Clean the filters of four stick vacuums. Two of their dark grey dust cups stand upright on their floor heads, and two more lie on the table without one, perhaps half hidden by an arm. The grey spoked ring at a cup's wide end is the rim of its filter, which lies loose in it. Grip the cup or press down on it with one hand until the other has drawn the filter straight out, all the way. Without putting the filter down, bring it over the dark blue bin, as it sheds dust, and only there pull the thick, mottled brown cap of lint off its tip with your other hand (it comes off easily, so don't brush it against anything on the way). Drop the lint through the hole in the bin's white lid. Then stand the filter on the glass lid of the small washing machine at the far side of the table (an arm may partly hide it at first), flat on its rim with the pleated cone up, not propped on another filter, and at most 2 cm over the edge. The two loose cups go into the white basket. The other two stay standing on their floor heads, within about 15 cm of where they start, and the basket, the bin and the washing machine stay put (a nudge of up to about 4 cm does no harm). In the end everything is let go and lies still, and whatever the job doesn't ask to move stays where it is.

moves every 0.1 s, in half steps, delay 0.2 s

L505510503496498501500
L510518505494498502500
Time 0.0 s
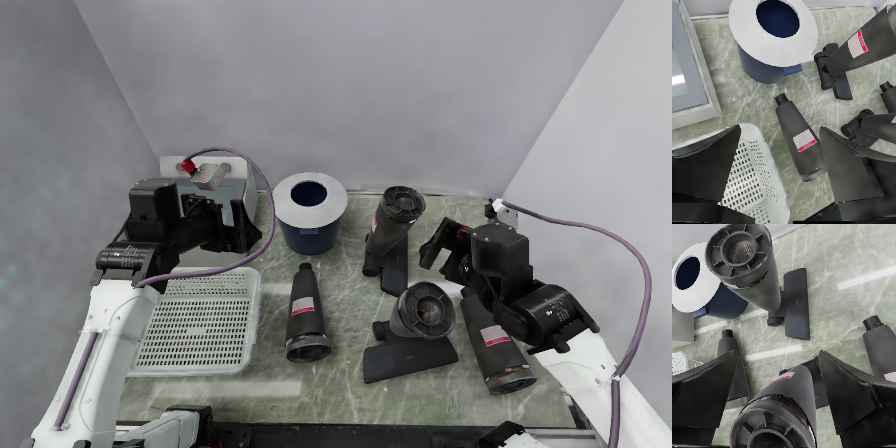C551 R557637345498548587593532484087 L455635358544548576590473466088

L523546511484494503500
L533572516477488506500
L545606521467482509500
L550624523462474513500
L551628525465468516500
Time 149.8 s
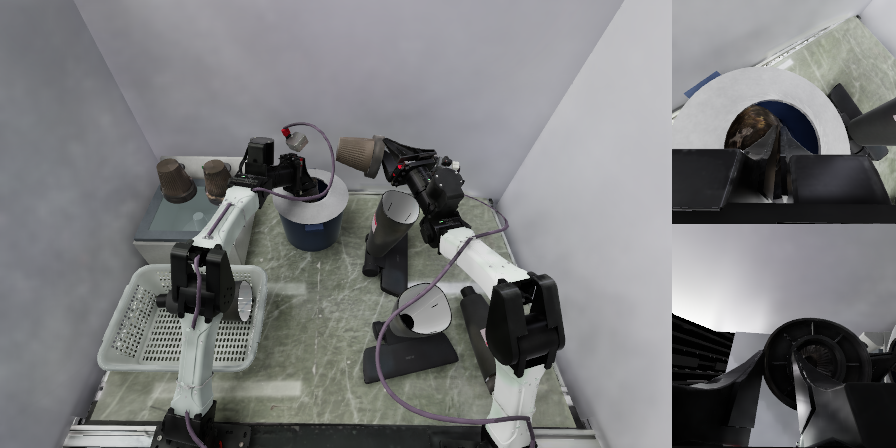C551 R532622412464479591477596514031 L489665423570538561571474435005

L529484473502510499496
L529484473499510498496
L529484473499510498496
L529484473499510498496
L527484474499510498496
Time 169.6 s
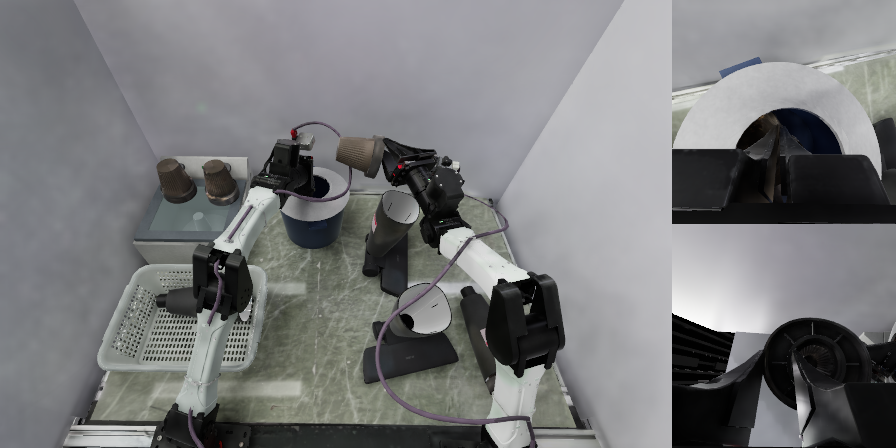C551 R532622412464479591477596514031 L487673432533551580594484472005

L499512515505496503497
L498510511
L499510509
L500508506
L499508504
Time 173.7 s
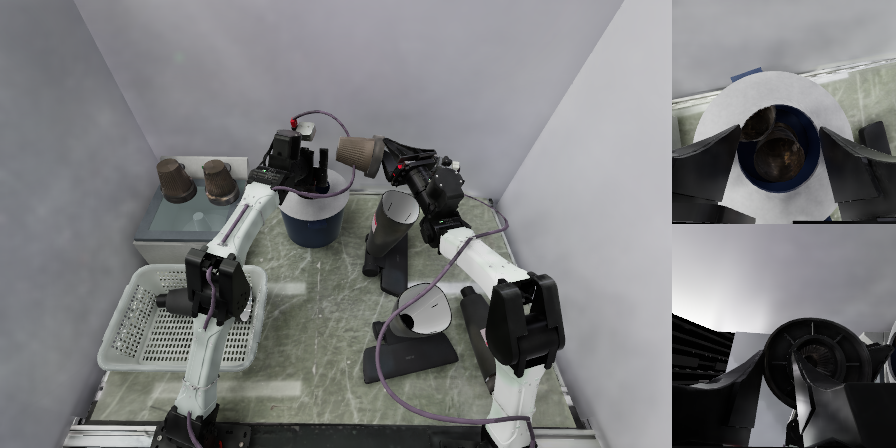C551 R532622412464479591477596514031 L487659428530547583595488473087

L502510499
L503514501
L503510501
L501508504
L501508504
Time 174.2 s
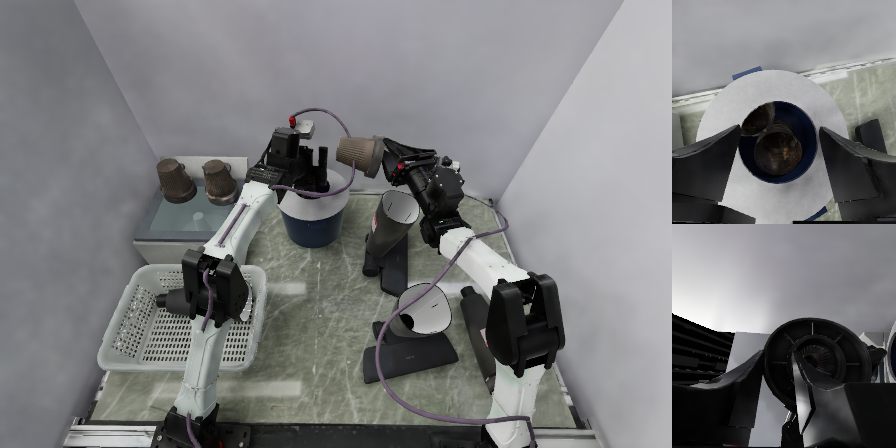C551 R532622412464479591477596514031 L486658427530548583595487473087

L501506504
L501506504
L501506504
L501506504
L502506506499500504460
L500506506501500508460
L499506509503500514460
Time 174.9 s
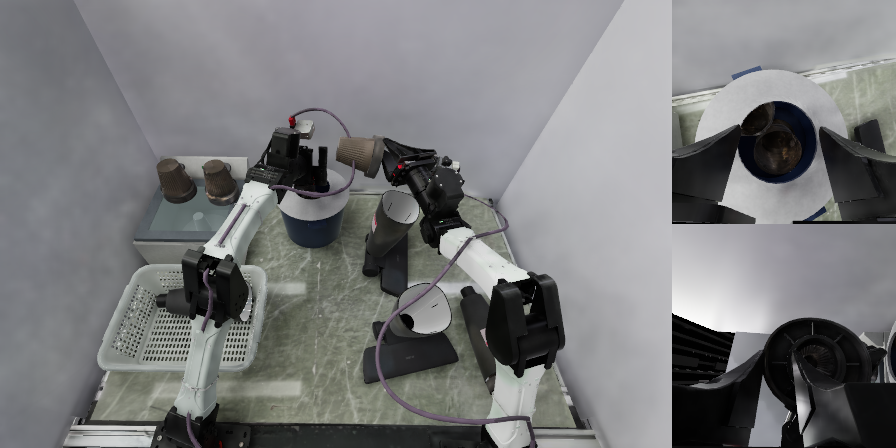C551 R532622412464479591477596514031 L487658427530548583595486474077

L498514511502500518460
L494524513501500523462
L492530513500500525477
L487538513498500526500
L486540515498500524500
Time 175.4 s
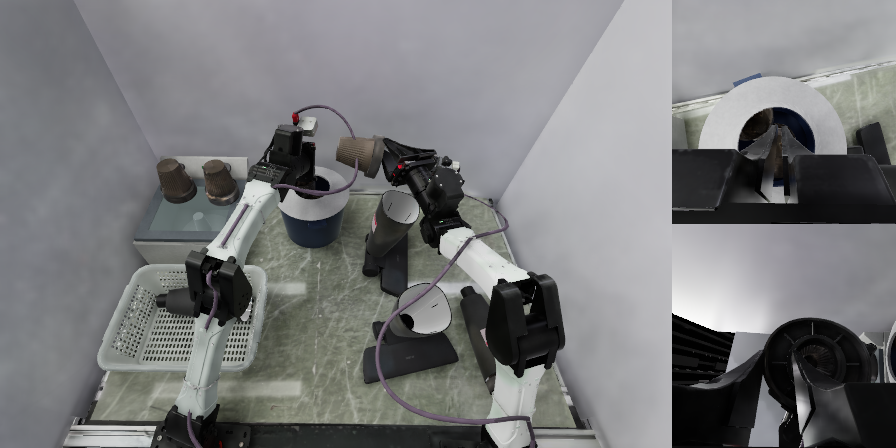C551 R532622412464479591477596514031 L487656428528546584596491473005

L487544513496500518500
L487550513496500512500
L489548510495500510500
L489546510496500508500
L492530509498500507500
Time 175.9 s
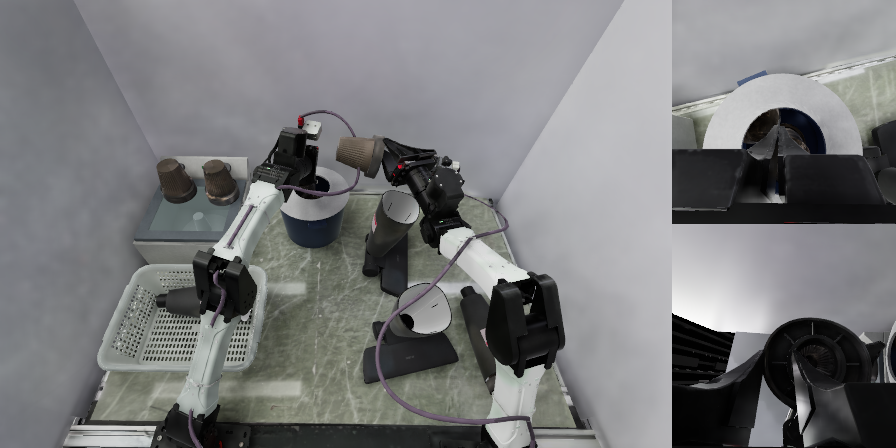C551 R532622412464479591477596514031 L487661430525549583596498473002

L492524509
L494514508
L494514508
L494514508
L496514508
L496514508
L496512508
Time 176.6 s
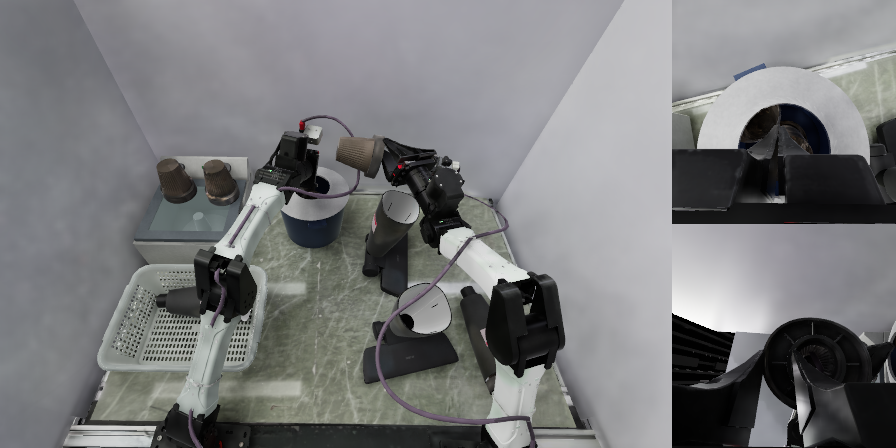C551 R532622412464479591477596514031 L487664430525551582596498472002

L496506506
L497496505
L499488503
L499486503
L498490501
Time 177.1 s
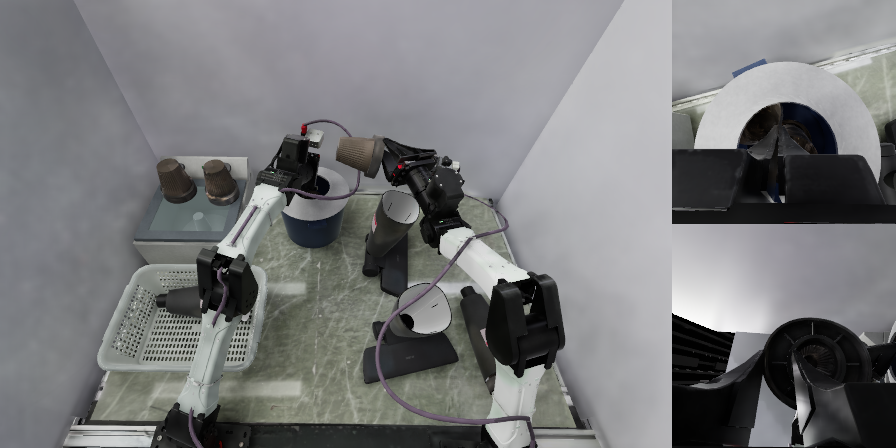C551 R532622412464479591477596514031 L486667430523553582596501472002

L498490501
L500494500
L499494498
L499496498
hold
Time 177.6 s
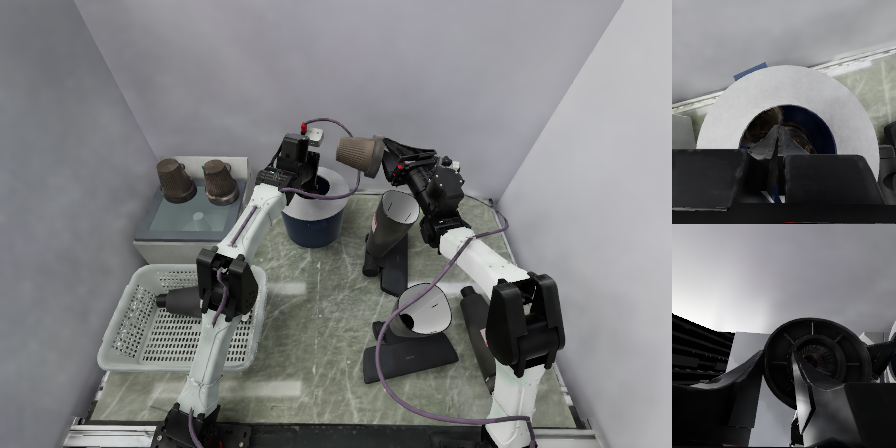C551 R532622412464479591477596514031 L486666431524551582596501472002

hold
L497502499
L495504497
L493508498
L493512498
L492510496
L491502499
L491496499501500497500
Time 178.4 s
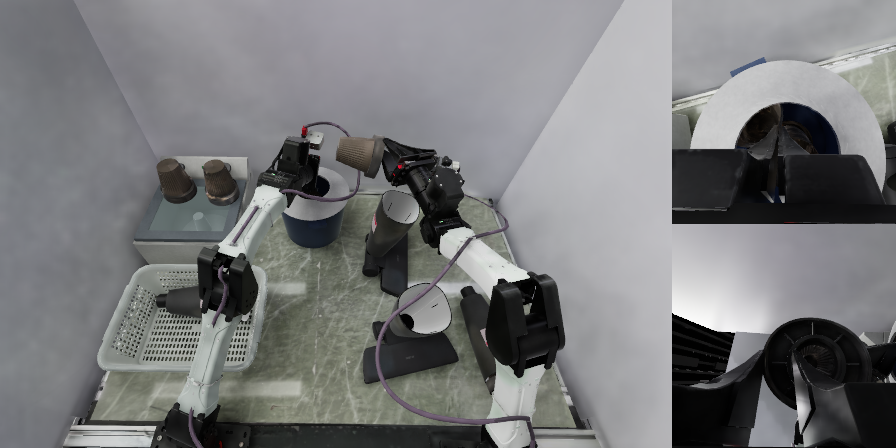C551 R532622412464479591477596514031 L487670431523553581596501472002

L491488499
L492478501504498499500
L489484499
L489482499
L491482499
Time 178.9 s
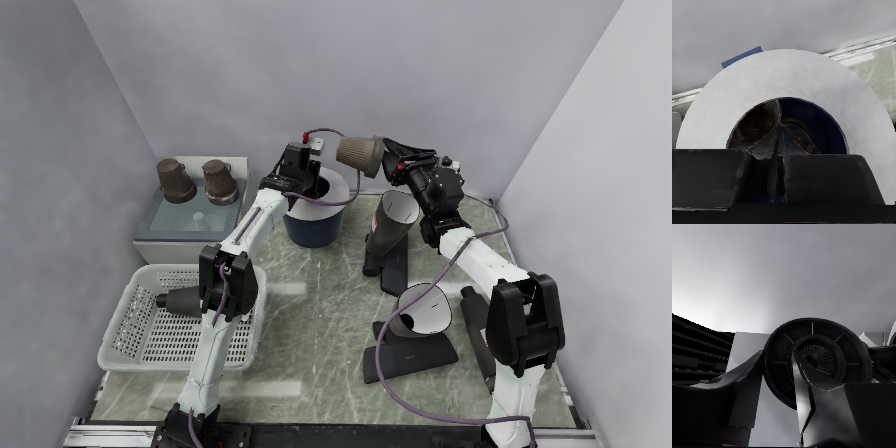C551 R532622412464479591477596514031 L487675431523555580596501472002

L491482499
L491482499
L491482499
L491484499
L491484499
L491484499
L494482500
L496484499
L496490501
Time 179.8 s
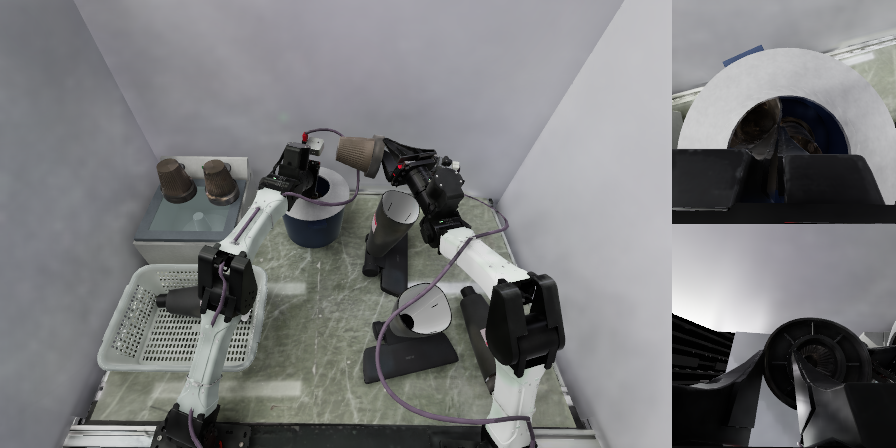C551 R532622412464479591477596514031 L486674430523555580596501472002

hold
L501504502
L501506502
L500506500
L500506500
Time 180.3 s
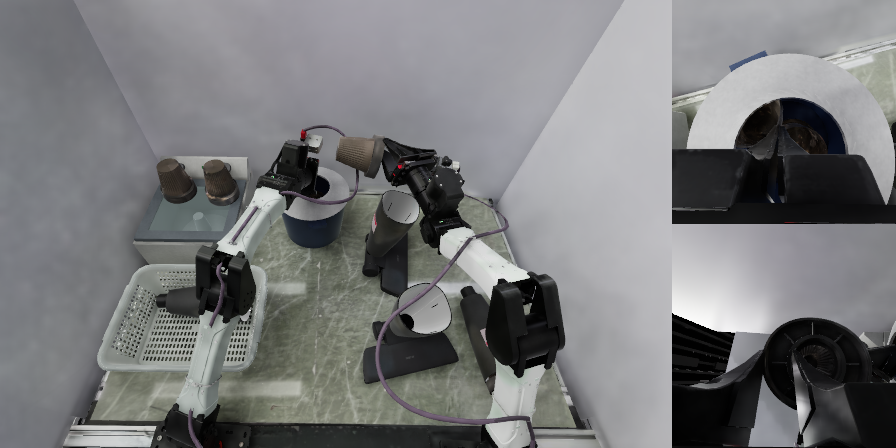C551 R532622412464479591477596514031 L486672430523553581596501472002

L500506500
L500506500
L500506500
L500506500
L500504500
L500510500
L501516502496500501500
L503522501
L503524501494500500500
L503528503492500501500
L503532503492500501500
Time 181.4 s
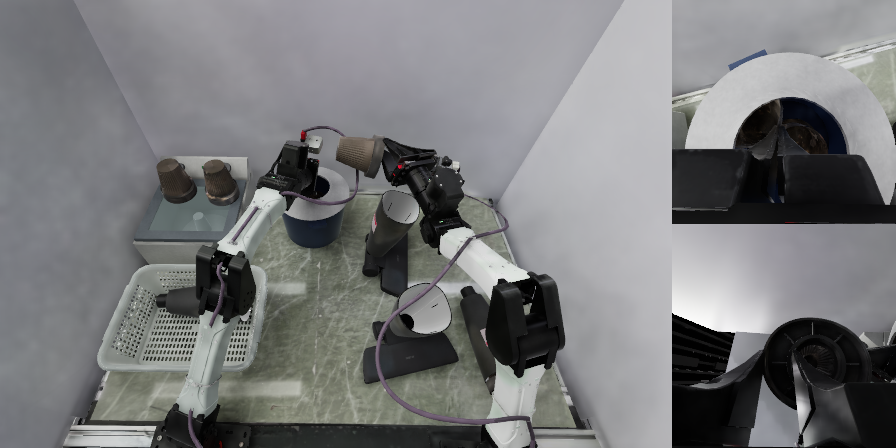C551 R532622412464479591477596514031 L486672430523554581596501472002

L503534503492500501500
L503544501490500501500
L503546501490500501500
L503548501490500501500
L503548501490500501500
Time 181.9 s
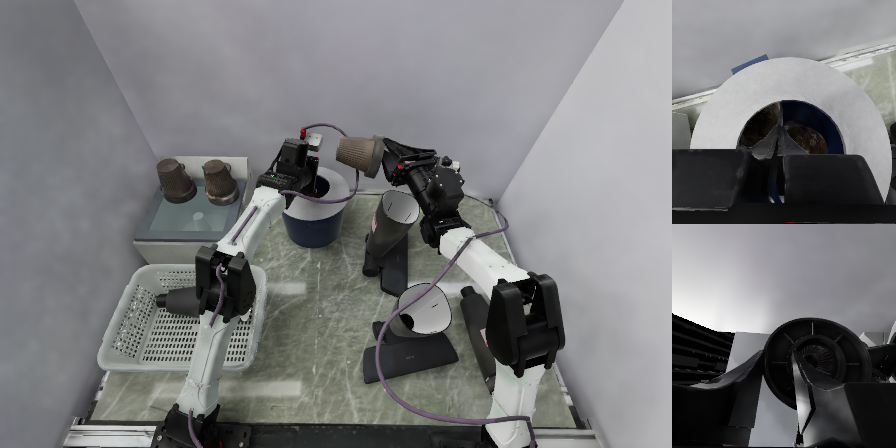C551 R532622412464479591477596514031 L486670431523553582596501472002

L503548501490500501500
L504544501490500501500
L503538501492500503500
L500522500494500502505
L498504501499500503505
L497500499499500503505
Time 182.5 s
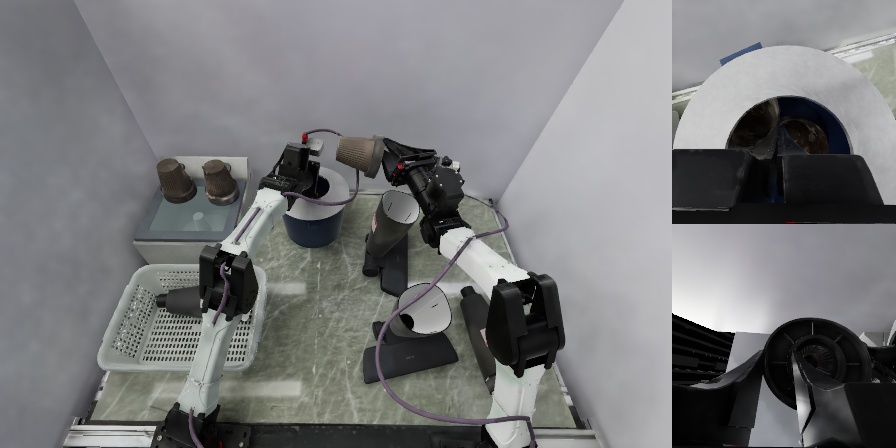C551 R532622412464479591477596514031 L486676431524556579596500472002

hold
hold
hold
hold
hold
L499488498502498499500
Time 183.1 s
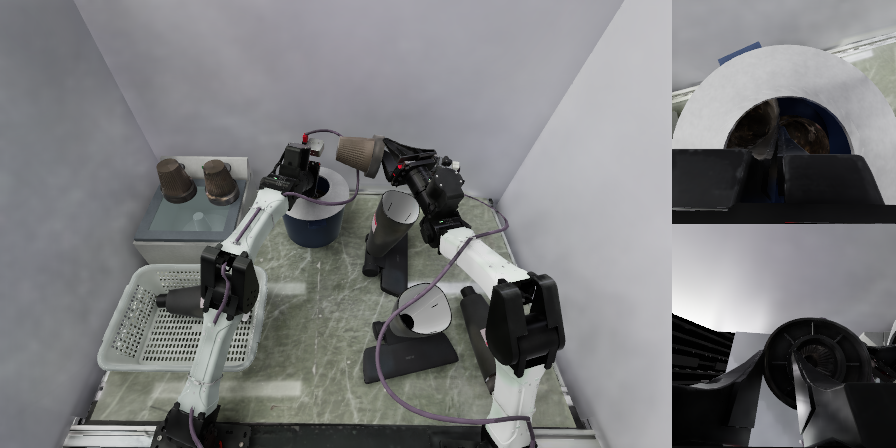C551 R532622412464479591477596514031 L486676431523556579596500472002

L499478496504500499500
L500460494508500499500
L501444491512500498500
L501422485518498496500
L503402478521500495500
L502382470527500493500
L507368464533500491500
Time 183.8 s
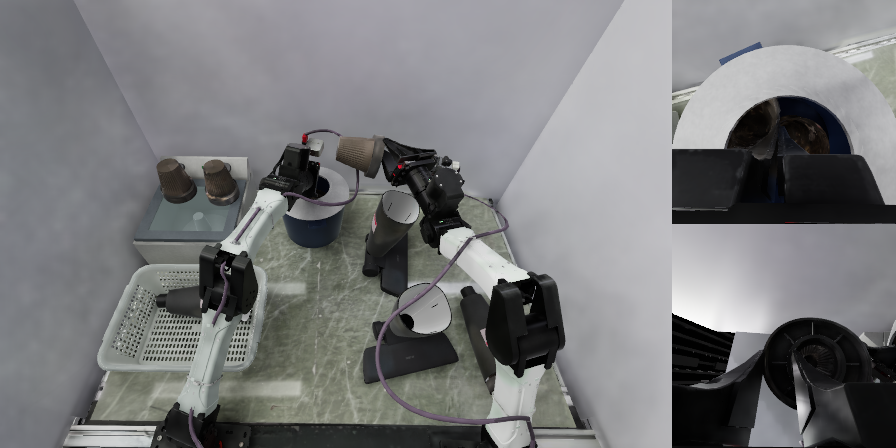C551 R532622412464479591477596514031 L486676430523555580596500472002

L513368470534502488540
L523372480534504488540
L528390490530506488540
L528420490522508490540
L526440489516508492540
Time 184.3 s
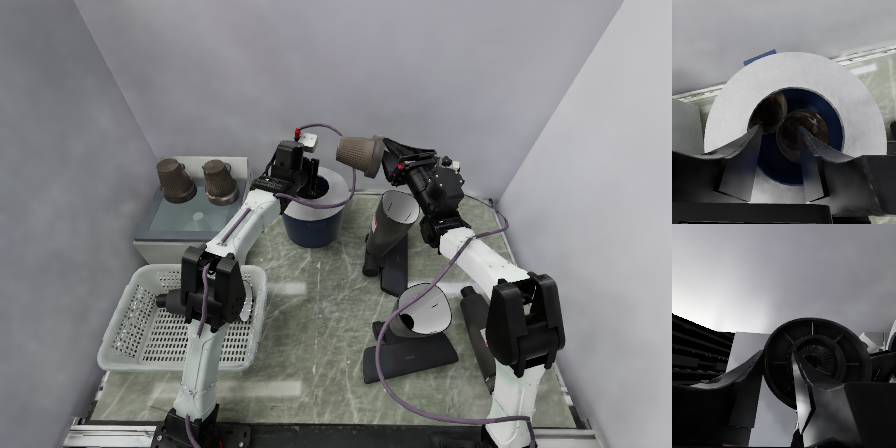C551 R532622412464479591477596514031 L482665426520549585597502476043

L527446487515508493527
L529440486515508493506
L527438487515508493500
L524438490515508493500
L520446491513506494500
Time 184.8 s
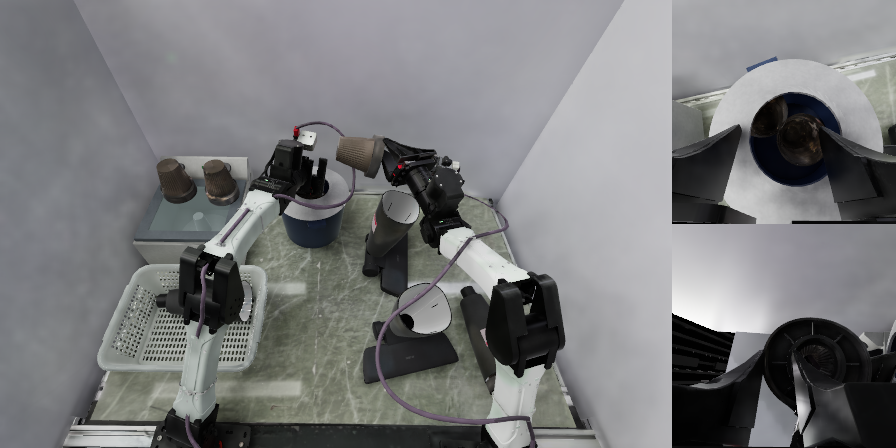C551 R532622412464479591477596514031 L483663426520546586597502476087

L513468496507504496500
L508498499
L503522501
L501528502494502502500
L501526502494502502500
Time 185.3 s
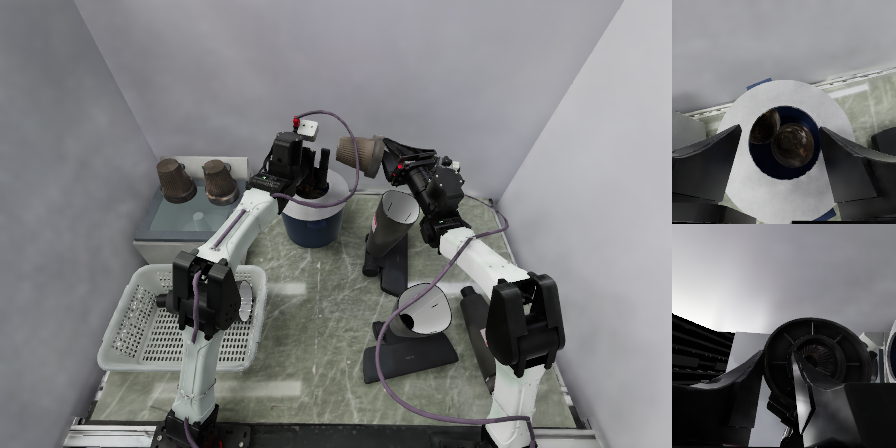C551 R532622412464479591477596514031 L485653425523538590597501474087

L501526502494502502500
L501524502
L501524502
L501522502
L501522502
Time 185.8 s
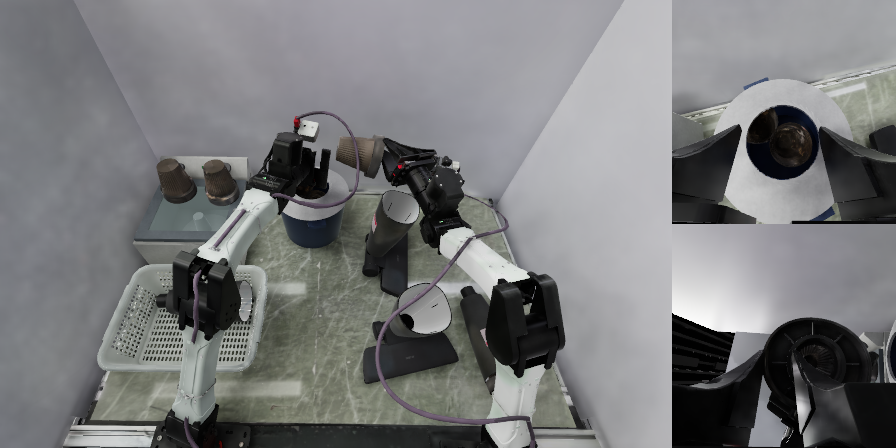C551 R532622412464479591477596514031 L486653425525538589596500473087

L501522502
L498518501
L498512501
L497502499
hold
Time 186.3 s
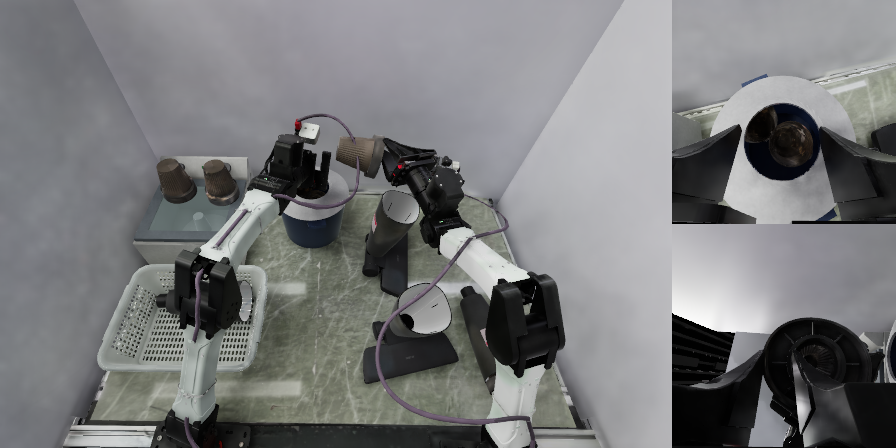C551 R532622412464479591477596514031 L486656425525540588596500473087

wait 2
L500496500
L500496500
L500496500
L500496500
L500496500
L500496500
L499490496500498494500
L497482492498498488500
L495462480495496472500
L492442469492494456500
L485416455488492441500
L473382444486490429500
L467352439488486420500
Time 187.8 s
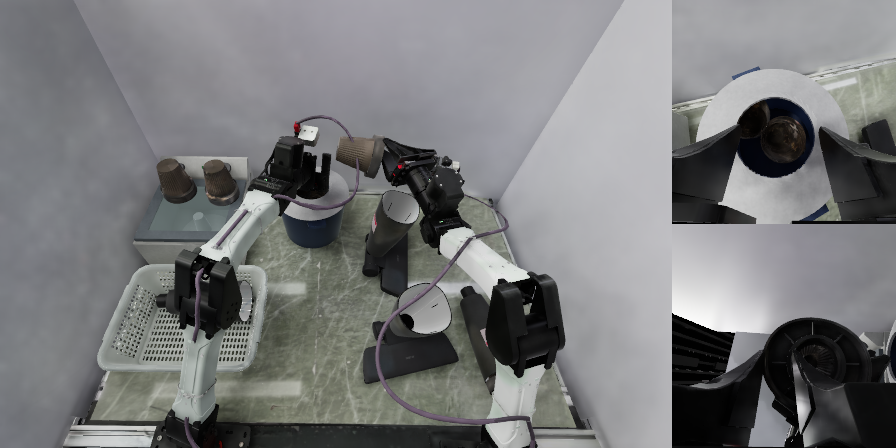C551 R532622412464479591477596514031 L488658423528543586596491473087

L469342434488486415500
L474354431486488414500
L482372428479492414500
R491496499501500502490 L482382428476494415500
R481490500501500504490 L480386429474494416500
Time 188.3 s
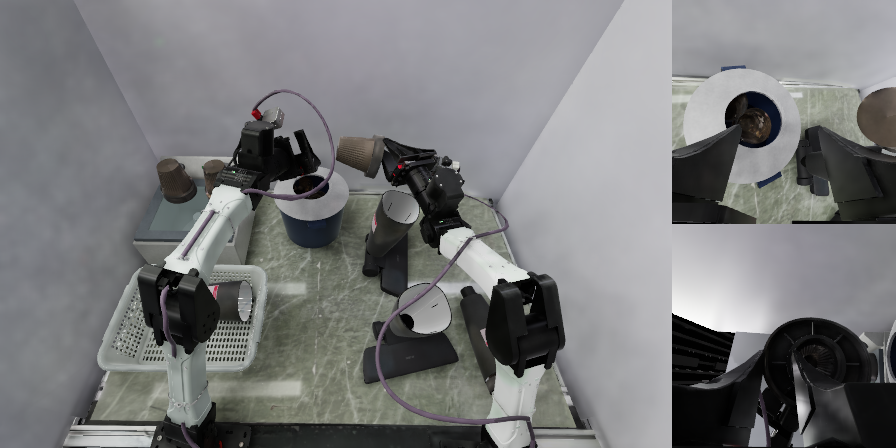C551 R532622412464479591477596514031 L482638414538536585585451482087

R453478499507500508490 L478386427474496418500
R426464500511500513490 L477382425475496420500
R396448497515500518490 L481390432479498431500
R380446496516500522490 L481402439482498441500
R398458497513502521490 L488428451487498454500
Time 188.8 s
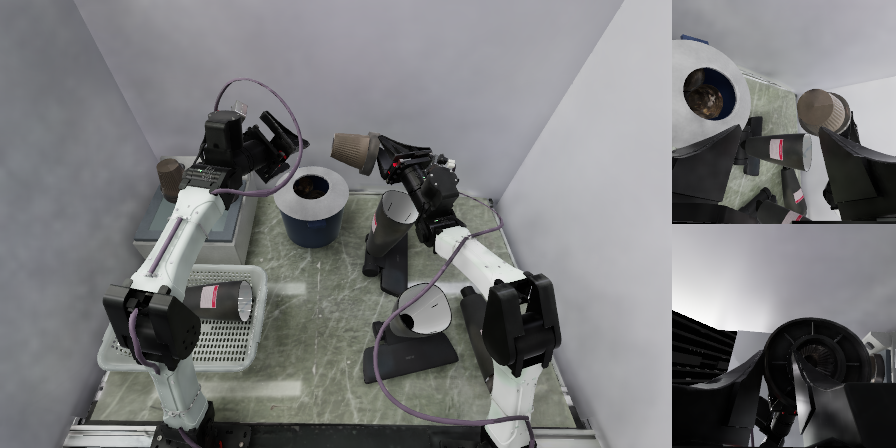C551 R527618411464475590475595516031 L479622405549528582555417495087

R422468499511504520490 L490448463488498466500
R457480504508508516490 L489462474492498477500
R477484508505508515490 L490464482499498485500
R492492509504506511490 L486468484501498489500
R496494508503504508490 L487468486502498493500
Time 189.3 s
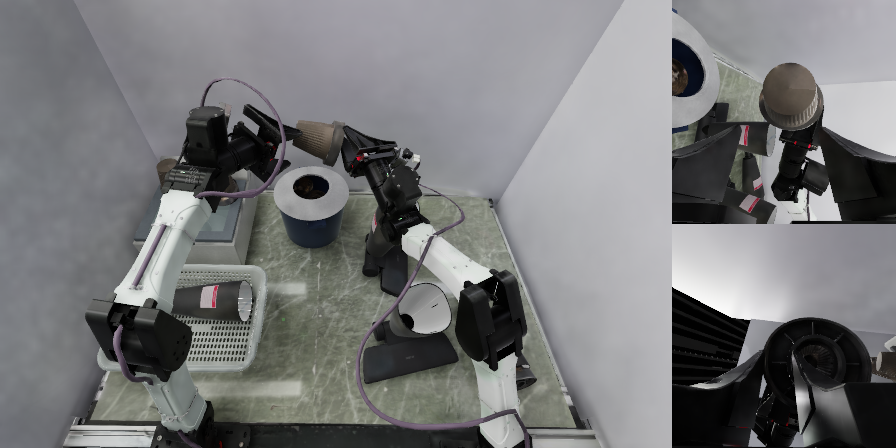C551 R507611409465465587466591523031 L478614399554524580536407504087

R496498506502502506490 L485470486502498493500
R493500504 L485470486504498494500
R493500504 L487470487504498494500
R493500504 L492472488
R492502503 L499484492
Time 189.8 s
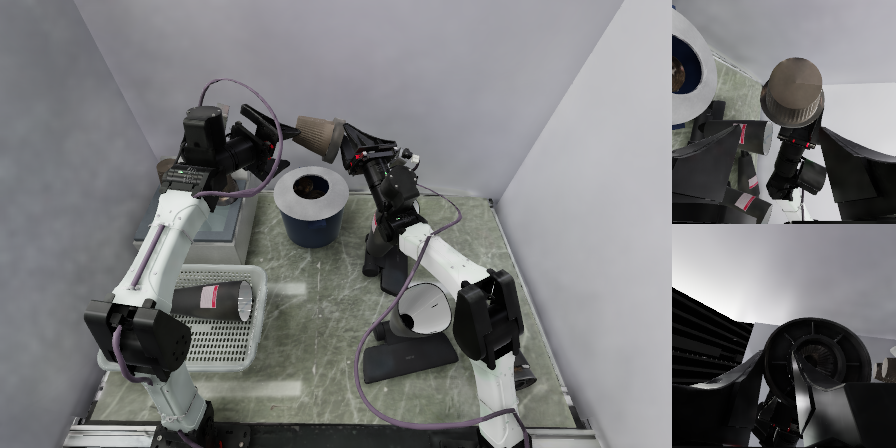C551 R508610410467464587465590525031 L477613399554524581534406505087

R492504501
R494502500 L502506506
L502508506
L500508506
L500508506
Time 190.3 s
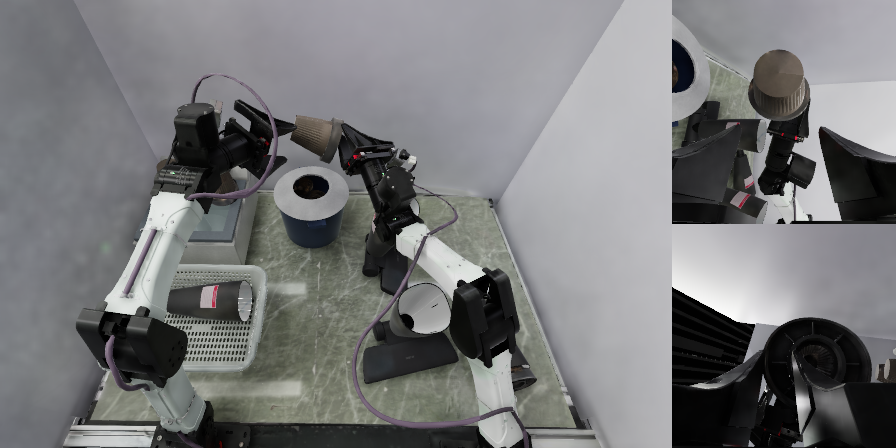C551 R507611410468463587464590525031 L477609397555521581533405503087

L502508506
L502508506
L500508506
L502506506
L502506506
L500506513499496503500
L501506521501494504500
L505506539503488508500
L507500552506484511500
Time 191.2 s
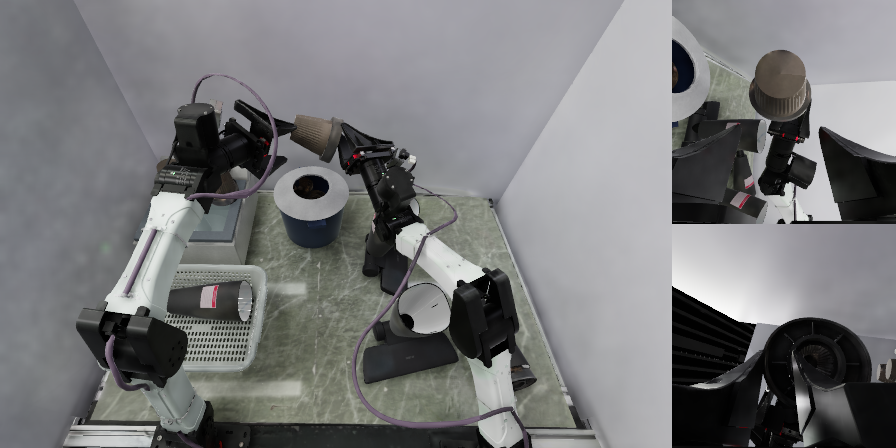C551 R507610410468463587463590525031 L477609397555521581533405503087

L517496562508486510500
L525498561506488511500
L529506554503492509500
L527510548501494508500
L517512532498496507500
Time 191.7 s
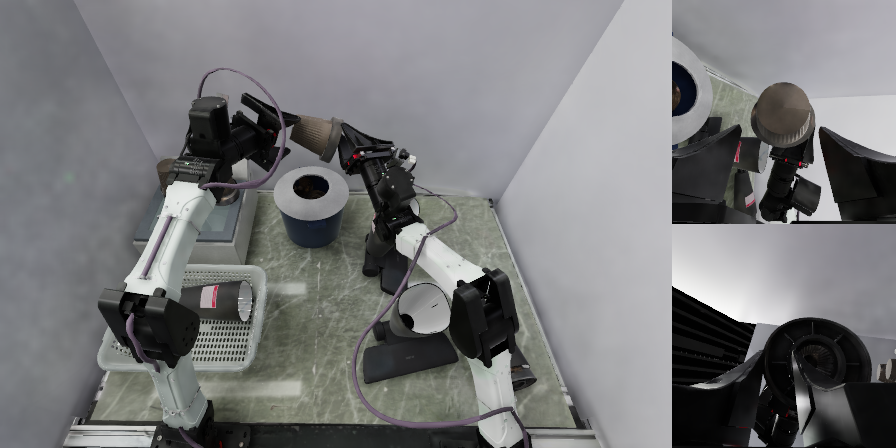C551 R507610410468463587463590525031 L478610408549520585534406503087

L511506521498496507500
L507502508500496506500
L506498500500496506500
L507498496500498506500
L507498496
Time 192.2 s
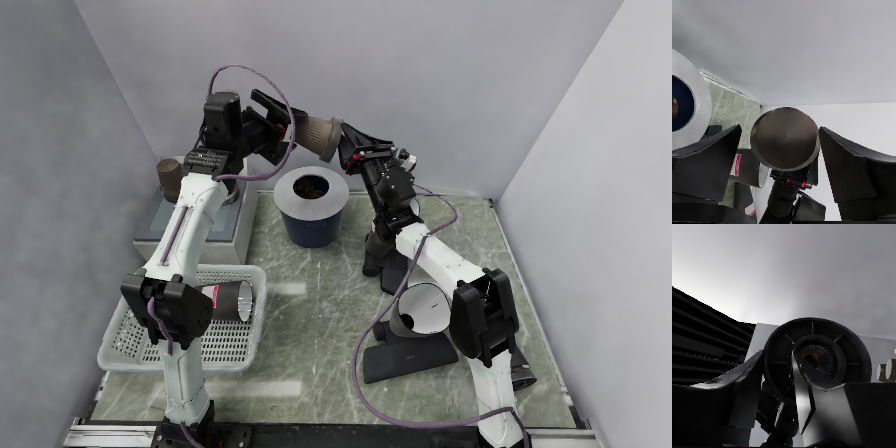C551 R507610410468463587463590525031 L480612414548521585535406504087

L507498496
L507496496
L506496498501498504460
L504500499501500504460
L501506502499500503460
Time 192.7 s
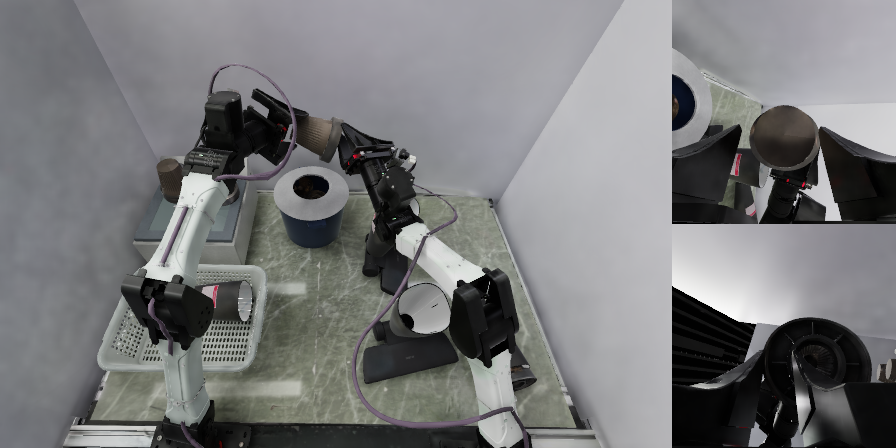C551 R507610410468463587463590525031 L481612413547522586536407504082

L499506503499500503479
L499506503498500501479
L498506501500500500479
R500500500500500500533 L498506501
R500500500500500500533 L498506501
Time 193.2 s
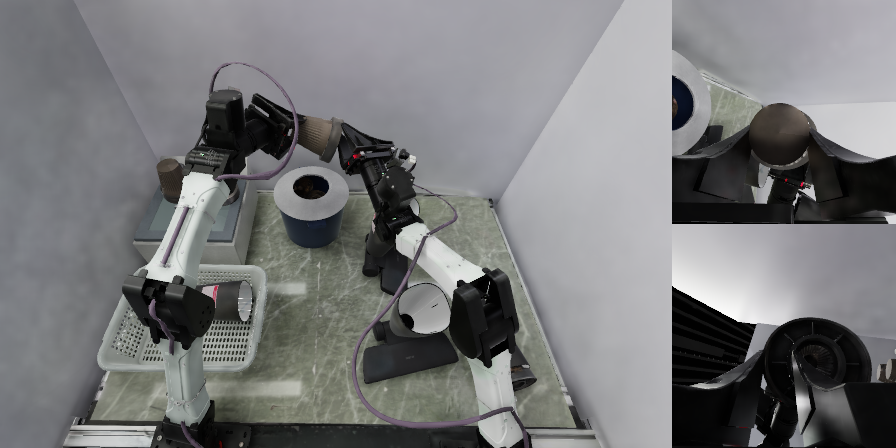C551 R507610410468463587463590525031 L482611413547522586537407503057

R500500500500500500532 L500506500
hold
L501490497
L501486497
L501484497
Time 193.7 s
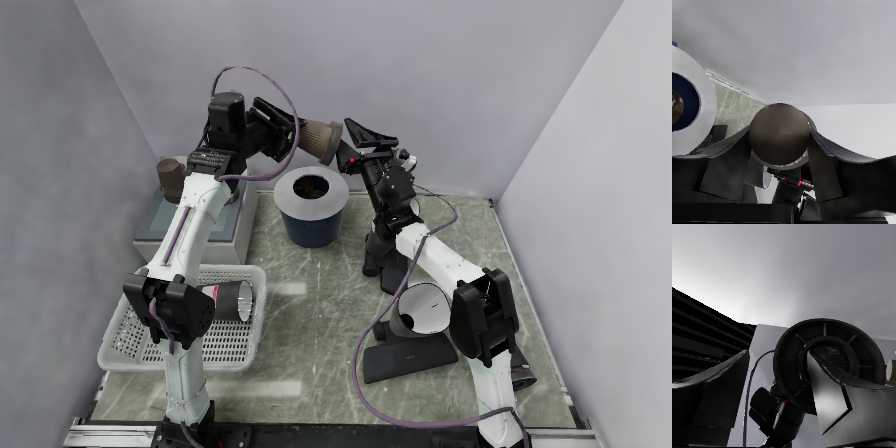C551 R507610410469463587463589525063 L481614414546524586539408505057

R508506493 L489478498
R519512487 L476474498
R548528473499500498523 L442472496501496504490
R571540459499498496523 L409470493501492508490
R600528451494500483517 L372486490499482522490
R616500448497502472500 L356512487494474532490
